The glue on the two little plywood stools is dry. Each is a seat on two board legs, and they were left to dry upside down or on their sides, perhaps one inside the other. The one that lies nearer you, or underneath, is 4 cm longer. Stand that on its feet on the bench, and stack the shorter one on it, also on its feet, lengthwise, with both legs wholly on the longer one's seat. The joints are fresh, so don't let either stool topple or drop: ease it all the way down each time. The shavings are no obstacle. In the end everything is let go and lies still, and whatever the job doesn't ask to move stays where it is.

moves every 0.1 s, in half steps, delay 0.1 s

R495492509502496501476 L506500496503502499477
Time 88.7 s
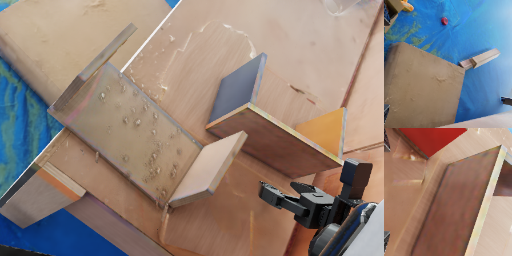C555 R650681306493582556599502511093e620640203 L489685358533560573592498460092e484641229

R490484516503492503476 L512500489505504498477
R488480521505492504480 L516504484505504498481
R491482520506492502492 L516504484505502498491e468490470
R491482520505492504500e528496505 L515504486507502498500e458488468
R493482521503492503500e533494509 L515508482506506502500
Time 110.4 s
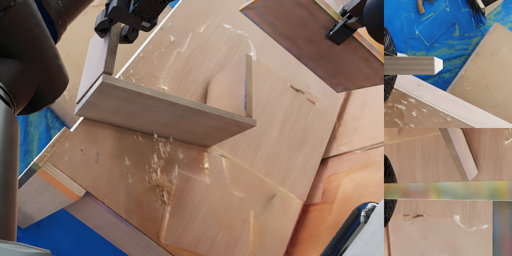C555 R639619364532594514539474588014e644558281 L550682366502599510599499490019e503599302

L499502497
hold
hold
hold
hold
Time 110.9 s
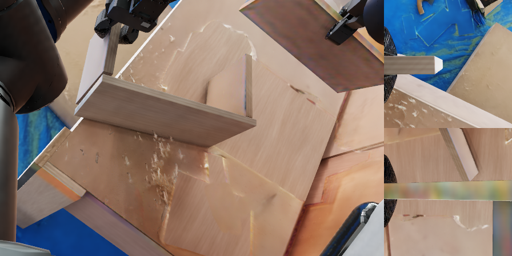C555 R639619364532594514539474588014e644558281 L550682366502599511599500489019e503598303

hold
L499504502497498501490
L501506504496498501490
L501504504
L501502504496498501490
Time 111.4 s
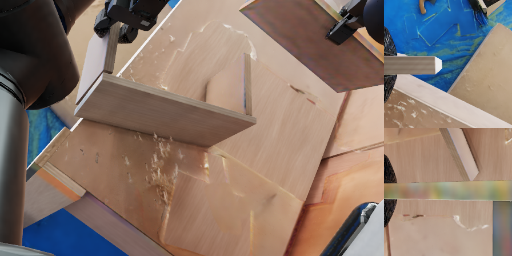C555 R639619364532594514539474588014e644558281 L550683366501600509599500490019e506596303

L502502505e540462507
L503498503
L503498503
L503498503e521482501
L504498501e518484502
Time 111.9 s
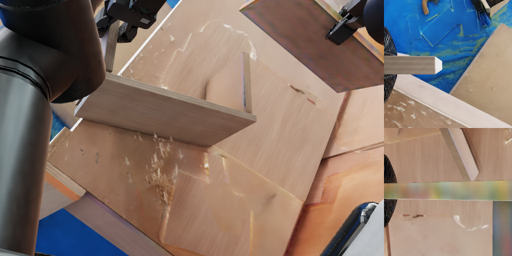C555 R639619364532594514539474588014e644558281 L549683367501600507600500490019e511591304

L504498499e514486503
L504498501e512482502
Le514480503
Le512482502
Le510484501
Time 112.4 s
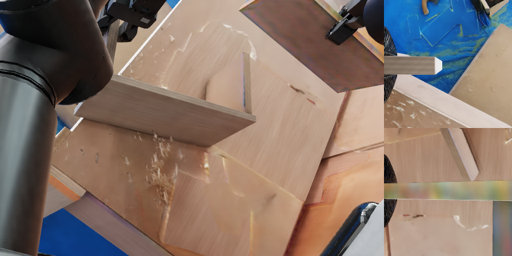C555 R639619364532594514539474588014e644558281 L549683367501600507600500491019e512591304

Le509484503
Le509484503
Le509484503
L503500499498500499540e515484501
L503500499498500499540e515484501
L500498500499500502540
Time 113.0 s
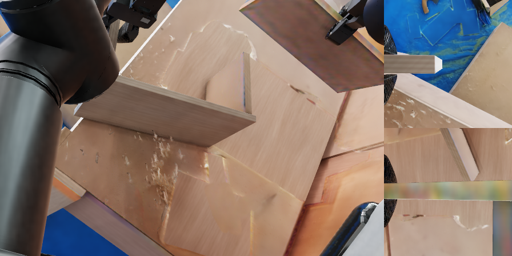C555 R639619364532594514539474588014e644558281 L551683367502600506600499490032e513590304

L488500504501500503531
L492502504499498502517
L496502499498498499509
Le498502499
Le492508499
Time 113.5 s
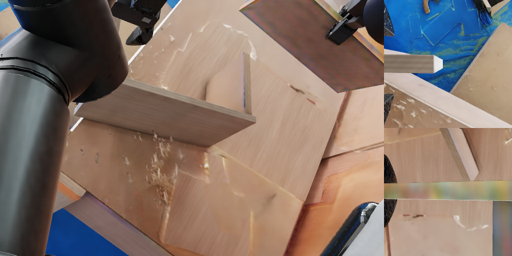C555 R639619364532594514539474588014e644558281 L551683366502600506600498491071e514588304

L485504505e494506500
L490502505
L495488502
L498474499502502501500e462532499
L500458500505508493500e440544496
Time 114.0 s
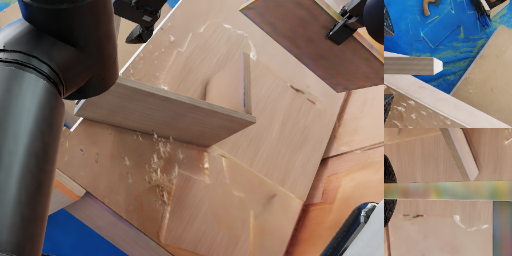C555 R639619364532594514539474588014e644558281 L549681367499600507599502490071e512589305

L508452496503510484500
L509448503507520481500
L509450503511532481500
L506464502512536483500
L509478499512536485500
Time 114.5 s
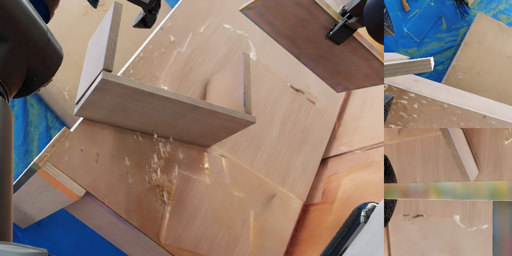C555 R639619364532594514539474588014e644558281 L548668370512598515596492474071e498594304

L520488492511538487500
L528492486510540489500e451476506
L538500475510540491500e458474506
L536508470510542495500
L549518451505544498500
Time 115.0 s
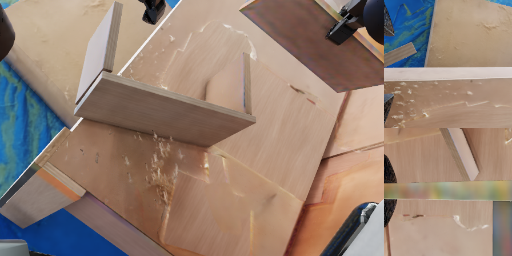C555 R639619364532594514539474588014e644558281 L553663373530593522582487444071e488591305

L561516441503542499500
L567518428500542500500
L566520421497542501500
L547522432495530502500e508478507
L541522430496530505500e508474507
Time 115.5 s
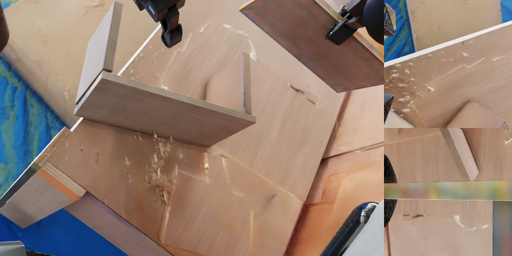C555 R639619364532594514539474588014e644558281 L567661366538591518560490421071e488588306

L541522419495538507500
L529524430494528506500
L523524428494530506500
L522524419494538506500
L515524427492528504500
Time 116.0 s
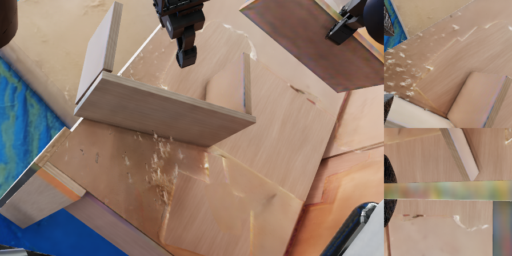C555 R639619364532594514539474588014e644558281 L576659357540591512539495408071e490584308

L505528430492526504500
L500528428492532506500
L498530432492528506500
L492532438492524506500
L486536438492524506500
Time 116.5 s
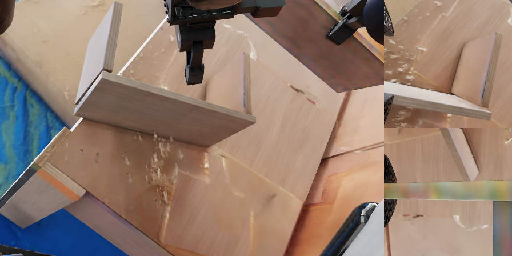C555 R639619364532594514539474588014e644558281 L582657349542590506517498402071e489580308

L485534440492524506500
L482536443490520505500
L480540447490516505500
L480546447489516507500
L480548447487516506500
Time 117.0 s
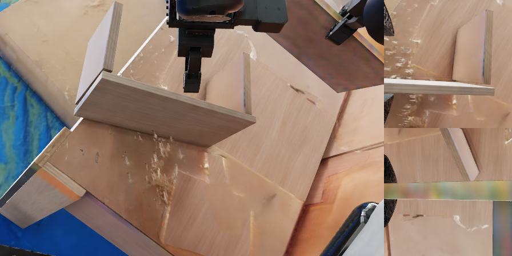C555 R639619364532594514539474588014e644558281 L583657345544590501501501400071e487578308

L482546449488514504500
L478544452487508506500
L475540457487504508500
L477538458487502506500
L478538460489502507500
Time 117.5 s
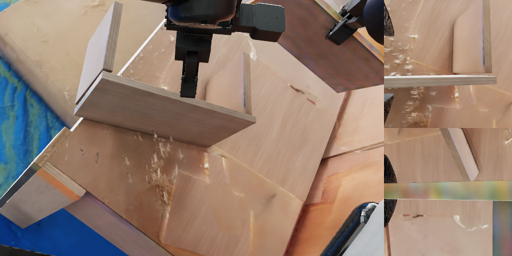C555 R639619364532594514539474588014e644558281 L584659343544590499494502400071e487578308

L478538459487502506500
L478538459487502508500
L485528471490500505500
L491514484
L494508492
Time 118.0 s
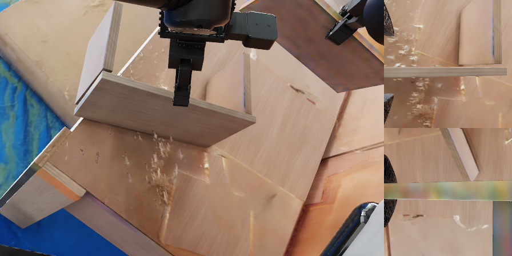C555 R639619364532594514539474588014e644558281 L581663339542591495494497400071e486578308

L496506494
L499502496
hold
hold
hold
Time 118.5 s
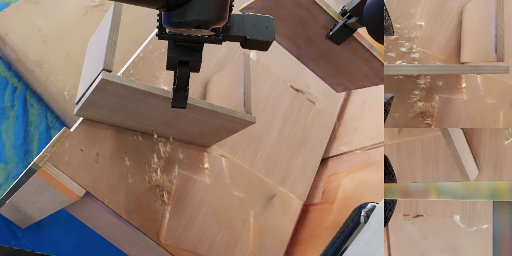C555 R639619364532594514539474588014e644558281 L581663338542591494494496400071e486578308

hold
L503508499500500500470
L507514498502500501470
L510520495500500500476
L511520493500500500491
L508520496
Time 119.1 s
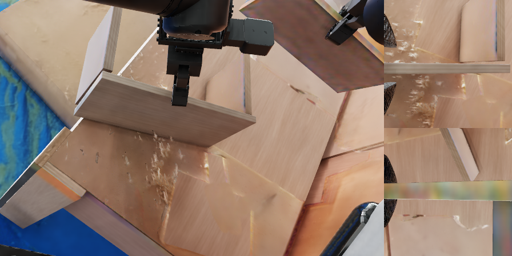C555 R639619364532594514539474588014e644558281 L582666337542591494494496400043e487579308

L510520497
L506512500
L506514500
L508516501
L509520499
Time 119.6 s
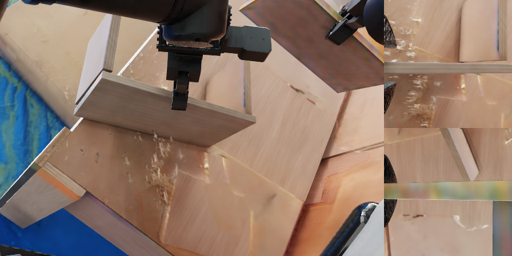C555 R639619364532594514539474588014e644558281 L584669337542591494495496400042e489582308

L509520499
L508520501
L509522499
L506514500
L504514499
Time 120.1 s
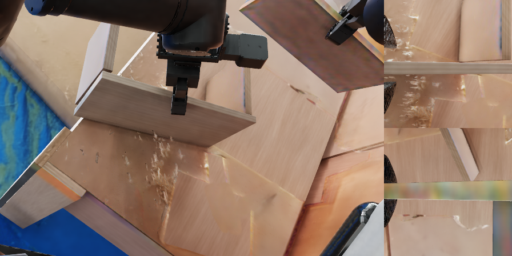C555 R639619364532594514539474588014e644558281 L586674336542591494495496400042e492584308

L508516503
L507520498
L507518498
L506516500
L508516501
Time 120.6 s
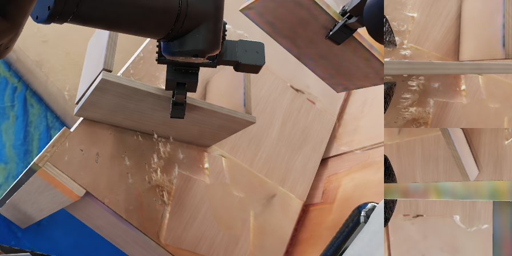C555 R639619364532594514539474588014e644558281 L587677336542591494495496400042e494586307

L506516500
L504512499
L502506501
hold
Le499510497
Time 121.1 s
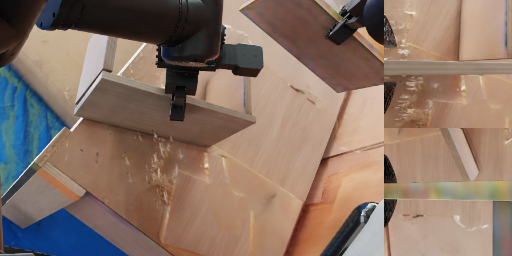C555 R639619364532594514539474588014e644558281 L588680336542591494495496400042e495587307

Le499510497
L503500497
hold
hold
L500500500500500500460
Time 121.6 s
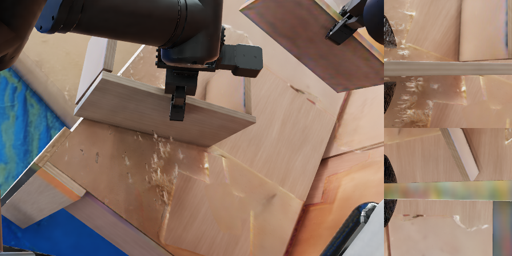C555 R639619364532594514539474588014e644558281 L588680336542591494494496400042e495588307

L500500500500500500460
L500500500500500500468
L500500500500500500488
L499500502502500501491
L499500502502500501491
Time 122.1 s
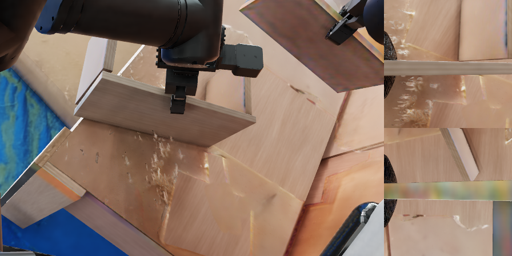C555 R639619364532594514539474588014e644558281 L589680336542591494494496400009e495588307

L499500502500500500491
R500498500 L499492502
L499486502
R499496496499502502490 L499474502500496500491
R498494493 L502464505498492499491
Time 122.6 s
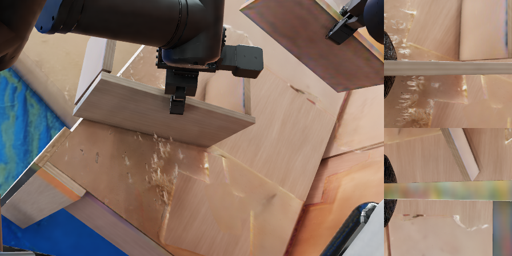C555 R639619363532594514540474588014e644557281 L588680335540591494495496400009e495588307

R498492493499504504490e494474498 L507456509499492497491
R498494495e494472500 L512460513499494496491
R498488493499506502490 L511458512497490497491
R496488488498508506490 L507456511494486498491
R491490482497508509490 L510452514493484495491
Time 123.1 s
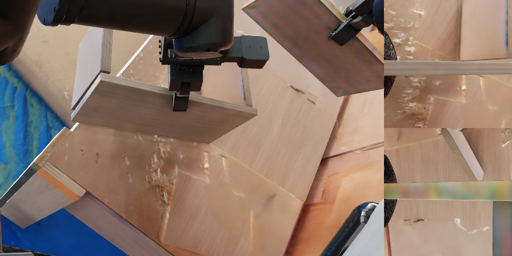C555 R638617361529595511544476587014e644553280 L586675335539592493503491400009e495586307

R495490490498506506490 L515460512498488495491
R491484482496512511490e498474495 L511456510491482495491
R483478469493518519490e498466493 L506450506480474495491
R485468465493520521490 L506448508475472491491
R487468464492522523490 L506450513476472490491
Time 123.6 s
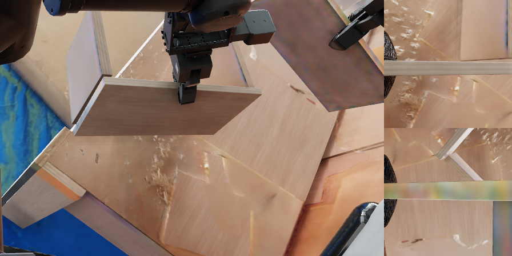C555 R635614355519598504556486582014e644549279 L585667336541591489521479404009e495586307

R482472462488522528490 L505454510475472487491
R479472463488522530490 L504456508473474486491
R481476470491520526490e505472487 L506462508476480485491
R485482476493516521490e504470489 L506468508481484487491
R491480478494514517490 L507472505483486488491
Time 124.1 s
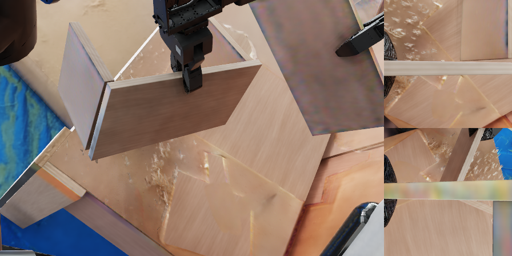C555 R630608346495600493570508571014e646544277 L583660337550584480538458418009e494586307

R495488485495510513490 L508476501489492490491e490484503
R489490483492510516490 L508476501488492487491e488484504
R482486479491512520490e501484492 L504474506486488487491
R483486477492514523490e504480489 L503476510483486488491
R490482480492514523490 L506476506482486485491
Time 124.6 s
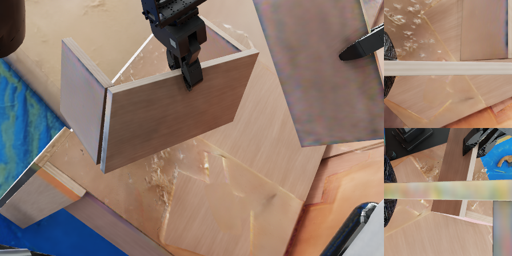C555 R628604342480597489575523562014e647541275 L583658337558577475542445428009e492586307

R488484479490516524490 L513472500479486482491
R486490480491514520490 L513472500483488483491
R482492479490514524490 L511474506483488481491
R479490476488516530490e510496491 L511474504480486478491
R483492481490512524490e505490493 L512476502485490482491e487498500
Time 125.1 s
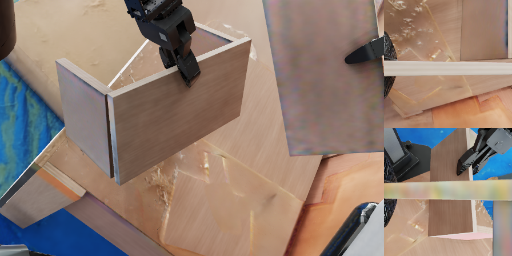C555 R625601337460591486576542549014e649540273 L582657338568567471543431442009e490588306

R488490485490512522490 L511478504485488482491e488500498
R483488481488516530490 L511478506481486481491
R477492475485518537490 L510482508478482478491
R478494478485518537490 L513482506479482476491
R475496481485516537490e518514491 L515478505480482472491
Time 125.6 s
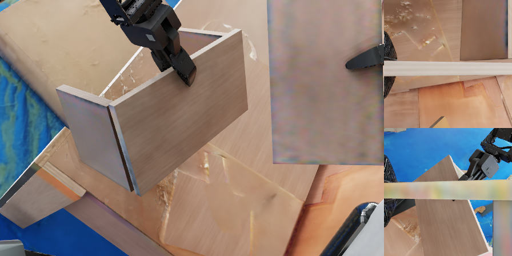C555 R622599332439578485570562534014e653542271 L583657338579553471540418459009e487592305

R474496483486516540490e516514491 L514480507479482474491
R480500485485516537490 L514484507481480474491
R484502486485516537490 L516484508482480473491
R476508485484514539490 L514484507482480473491
R474506489486514542490 L514484507484480473491
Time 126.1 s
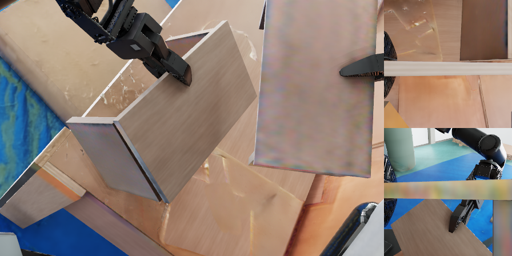C555 R618600329417554487552584517014e658548269 L584659339591535478530407478009e483601300

R475512493488514540490 L514486509486480472491
R474512495488514540490e514540496 L514486507486480472491
R482504496492508529490e504518499 L514480503490488480491
R486510497492506523490 L513478506493490483491
R482512502495508528490 L513476511495486479491
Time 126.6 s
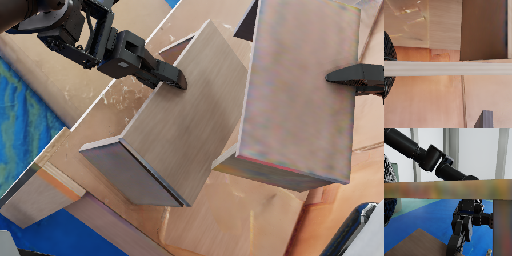C555 R614604327405530492530595505014e662557267 L585664339597521488520402491009e480610294

R476512502493508532490 L514480509493484477491
R487504502495506521490 L511476504493490483491
R486502504498506518490 L513474506495492485491
R482502509501508522490 L513470511497492484491
R482512509498508523490 L513476511498490482491
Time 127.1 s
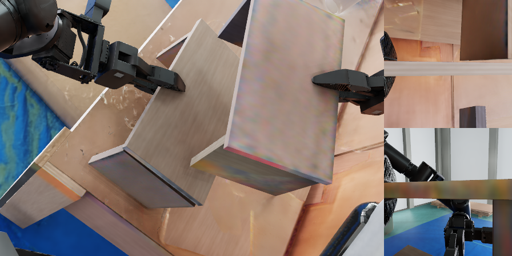C555 R611609328401516497516599501014e663564267 L585666339599513496513401496009e479614291

R484512509498506523490 L514478507496490482491
R482508509498506523490 L513478506495490483491
R483498507498506518490 L512472508496494486491
R488498509500506513490 L511468510498496487491
R490498511500506511490 L511470510500496489491
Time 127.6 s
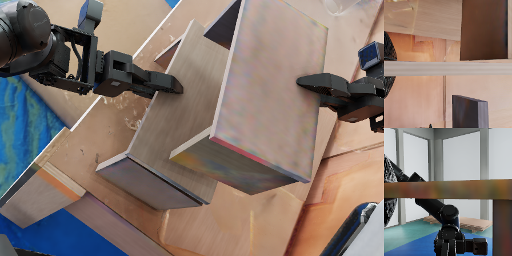C555 R609615329400506501506600499014e662571267 L586669339600507502507400499009e479618288

R490500511500506511490 L512472508500496489491
R488500511500504511490 L510472508500496489491
R488496511500504511490 L512470508500496489491
R488492509500504511490 L512470508500496489491
R490492509500504511490 L512470508500496489491
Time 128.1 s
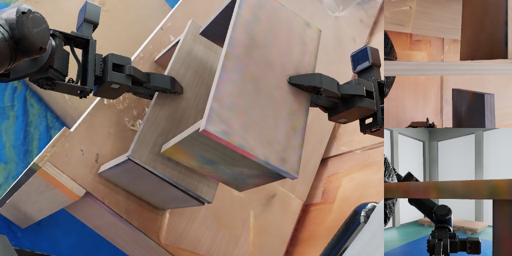C555 R607619331400505505505600500014e662574268 L586670339600506504506400499009e479619287

R490492509500504511490 L510470508500498489491
R490492509500504511490 L510470508500498489491
R491490507500504511490 L510472508499498491491
R491490507501504509490 L510472508501498492491
R493490508501504509490 L510472508501498492491
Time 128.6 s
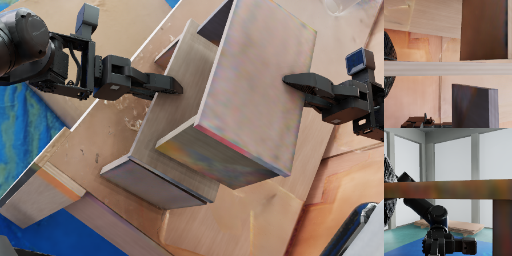C555 R607621332400503507503600499014e661576268 L586670339600505506505400500009e480619286

R494490506501504509490 L510472508501498492491
R494492506501504509490 L510472508499498491491
R493490508501502509490 L508474507499498491491
R493490508500502506490 L505484504
R493492508500502506490 L501494503
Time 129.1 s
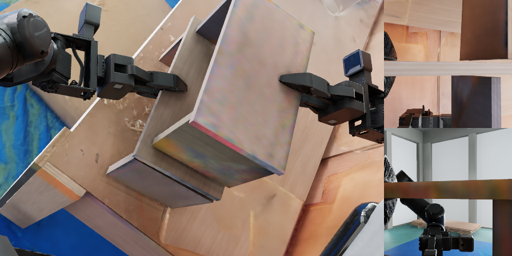C555 R606623333400503508503600500014e661577268 L588667340600501506501400500009e480619286

R494492506499504508490 L501496503
R492490506501504509490
R494488504501502509490
R494484504501502509490
R494484504499502508490
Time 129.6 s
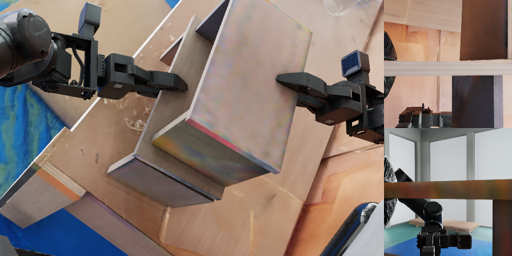C555 R606624334401504510504600500014e661578268 L588667340600501507501400500009e480619286

R495486502499502508490
R495484502500500506490
R495488502
R495492502
R499496502
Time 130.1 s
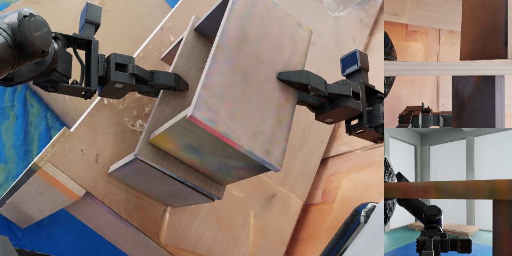C555 R605623334400501510501600500014e661578268 L588667340600501507501400500009e480619286

hold
hold
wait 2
R501502498501500503490 L498506499
R503506499 L497510501
R503510499 L500512500500502500491
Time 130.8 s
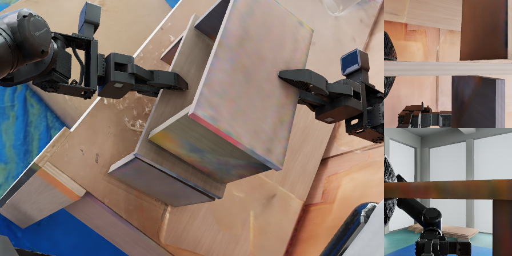C555 R606622334401500510500600500014e660578268 L587667341600500507500400500009e481619286

R501510498 L502512494
R501508498501498503490 L502512494
R501510498 L500514494500502500491
R501514498 L498516495
R503512497 L500514494498502499491
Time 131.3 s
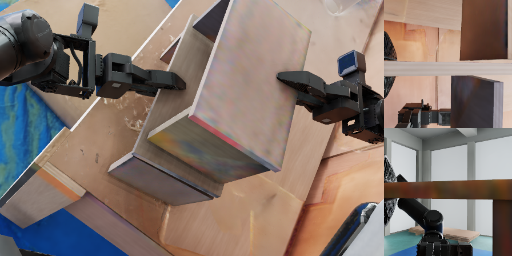C555 R606624334400498509498600501014e659579269 L587668341600499507499400501009e483619287

R501510498 L500512494
R501510498 L502514494
R501512498 L500516494
R501510498 L500514494
R499510497 L500512494
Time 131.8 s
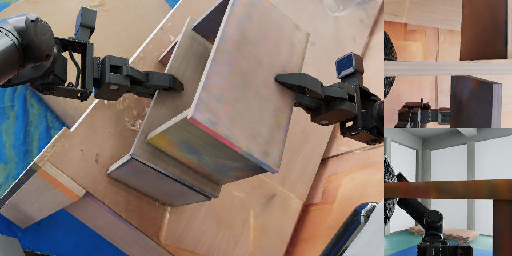C555 R606625334400498509498600501014e658580270 L587670341600498507498400501009e486619288

R500510500 L502512494
R500512500 L502514494
R499510497 L500514494
R499508497 L500512494
R501504498 L499512491
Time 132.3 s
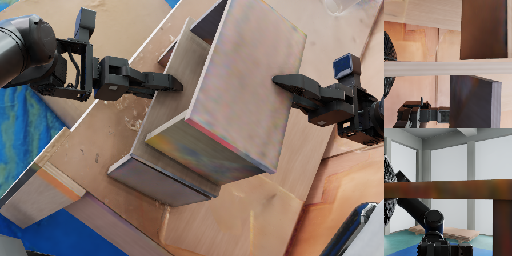C555 R606627334400498509498600501014e658581270 L587671342600497507497400501009e488619288

L499512491
L499512491
L499512491
L499512491
L498510493
L498510495
L498510495
L497510497
R502504501 L497508497
R502508501 L499508496501500504491
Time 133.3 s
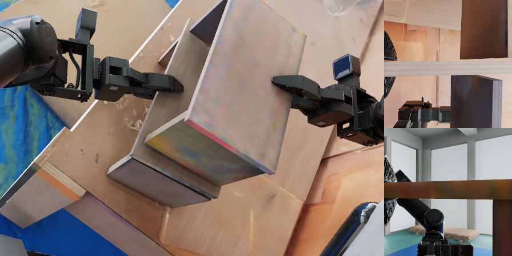C555 R606627334400498509498600501014e658581270 L588671341600497507497400501010e488619288

R501510503 L499508496
R501506503 L496508499
R501506503502500501490 L496508499
R503508503 L498508499501500504491
R502510501 L499508497
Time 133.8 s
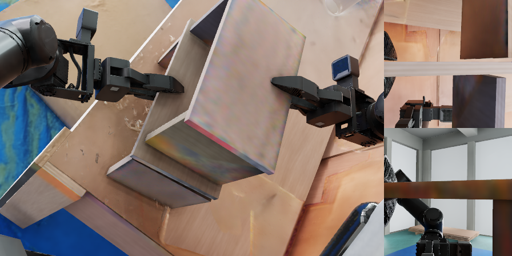C555 R607629335400498509498600502014e656583271 L588671341600498506498400501010e488619288

R501508503 L498508499
R500506500 L498508499
R500508500 L498508499
R500512500e490514505 L498508499
R498514499e487516506 L498508499
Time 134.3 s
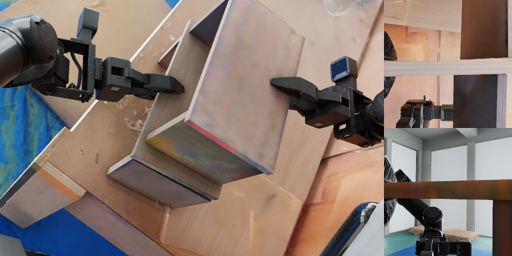C555 R608630335400497509497600502014e655584272 L588671341600499506499400500009e487619288

R496516499 L498508499
R498520499 L498508499
R499518497e487510506 L498508499
R500500500500500500490 L500500500500500500491
R500500500
